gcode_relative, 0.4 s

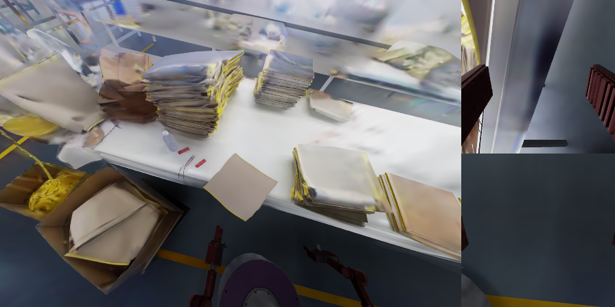R 385 -391 -357, 25 0 -97, 1 -100 0, 92. L 440 342 -58, 98 -5 -21, -22 -26 -94, 61. Base. Camera 457 360 817, 50 -3 -87, 11 -99 9

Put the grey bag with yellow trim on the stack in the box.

T1 G91 G1 X0.0 Y0.0 Z0.0 A0.0 B-0.1 C0.1 S92.0
T2 G91 G1 X39.4 Y0.2 Z48.8 A11.4 B-9.6 C-12.0 S60.2
